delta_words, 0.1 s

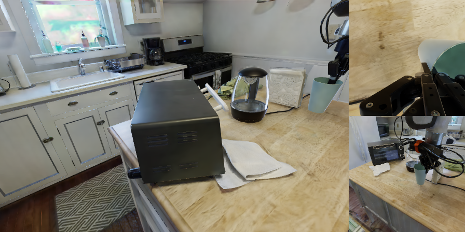R 611 234 656, -13 99 -2, -90 -13 -41, 4. Camera 389, -3 45 89, 100 8 0

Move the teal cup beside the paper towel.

R right 7 up 6 near 3 tipnear 2 cw 1 tipright 1 close 4
